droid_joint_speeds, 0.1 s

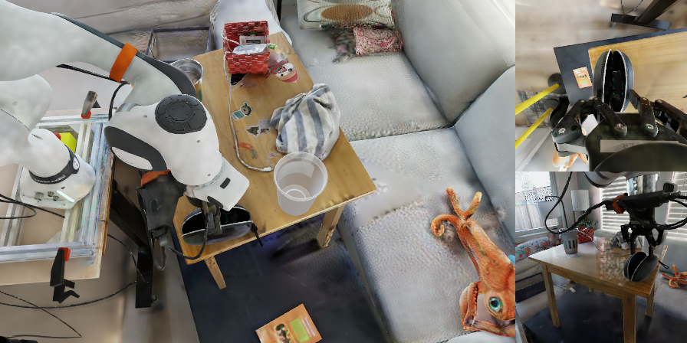R joints -26 -6 -1 -126 -5 124 -32, 463 -252 84, 2 -8 -100, -13 99 -9, 59. Camera 539 -530 838, 3 45 -89, 100 -8 0

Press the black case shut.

[0.01, 0.02, -0.03, 0.05, 0.05, -0.06, -0.05, 0.80]
